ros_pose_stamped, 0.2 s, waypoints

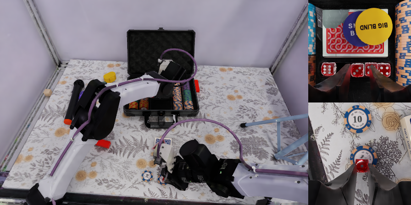R 134 -40 31, 20 72 -66, 96 -27 -1, 16. L 514 -9 45, 75 7 -66, 6 -100 -3, 27. Camera -112 -12 712, 65 4 -76, 7 -100 0
right_pose: {position: {x: 0.1344, y: -0.0398, z: 0.0311}, orientation: {x: -0.730, y: -0.548, z: -0.324, w: 0.251}}
right_gripper: {position: 0.0164}
left_pose: {position: {x: 0.5143, y: -0.0094, z: 0.0452}, orientation: {x: -0.910, y: -0.021, z: -0.413, w: 0.028}}
left_gripper: {position: 0.0269}

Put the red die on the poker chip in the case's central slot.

right_pose: {position: {x: 0.1344, y: -0.0398, z: 0.0461}, orientation: {x: -0.729, y: -0.547, z: -0.327, w: 0.249}}
right_gripper: {position: 0.0000}
left_pose: {position: {x: 0.5143, y: -0.0094, z: 0.0752}, orientation: {x: -0.910, y: -0.021, z: -0.413, w: 0.028}}
left_gripper: {position: 0.0263}
